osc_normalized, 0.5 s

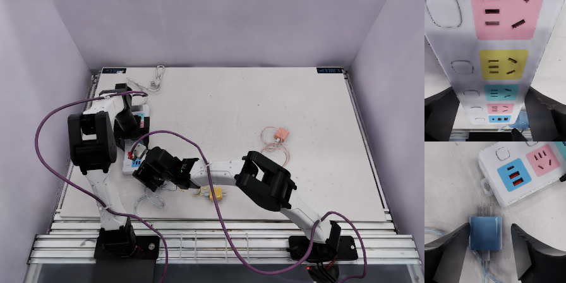R 238 264 43, 32 75 -57, 92 -40 0, 52. L 365 331 23, 0 -3 -100, 7 -100 3, 80. Camera -179 11 962, 52 3 -86, 1 -100 -3

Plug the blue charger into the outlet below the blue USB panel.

[-0.001, 0.001, -0.003, 0.000, 0.000, 0.000, -0.24, 0.000, 0.000, 0.000, 0.000, 0.000, 0.000, -0.51]
